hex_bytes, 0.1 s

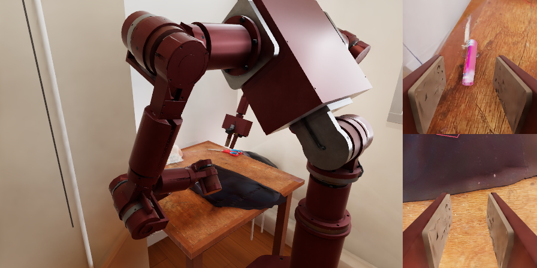R 138 462 1108, -32 91 -25, -62 0 79, 25. L -178 548 823, -66 64 39, 51 -1 86, 34. Camera 586, 0 34 94, 100 0 0

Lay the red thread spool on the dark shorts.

800800800800800800A7A80280B8097EC7FF80E863
